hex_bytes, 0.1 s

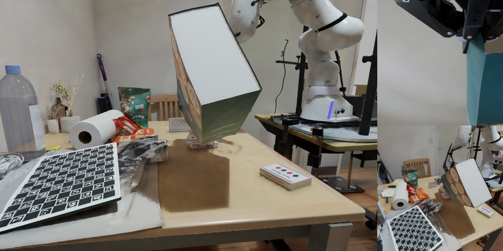R 12 -9 650, -52 -43 -74, 29 73 -63, 6. Camera 230, 0 21 98, 100 1 0

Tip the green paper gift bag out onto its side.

81F85A88777387788BFFB
